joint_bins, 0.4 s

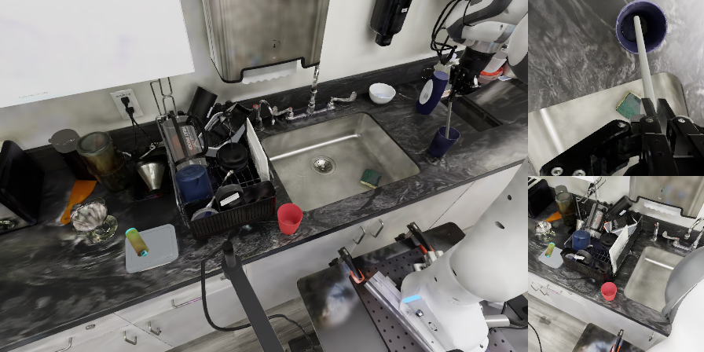R joints 11 12 -50 -113 8 121 -116, 462 -359 261, -1 -4 -100, -95 30 0, 9. Camera -45 490 810, 59 -22 -78, -35 -94 0

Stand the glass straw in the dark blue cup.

125 134 131 124 134 136 123 0
